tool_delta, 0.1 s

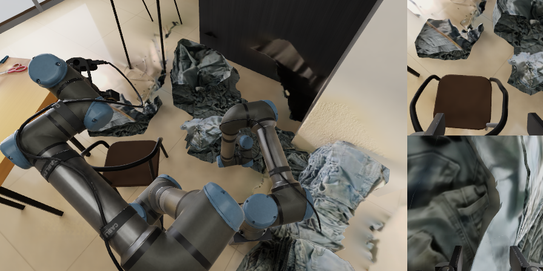R 194 1343 832, -19 74 64, -20 -67 71, 54. L -367 608 517, -5 88 47, 99 0 11, 87. Camera 1578, -1 85 52, 100 1 0

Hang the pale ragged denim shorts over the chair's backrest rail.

R501501500499500500499
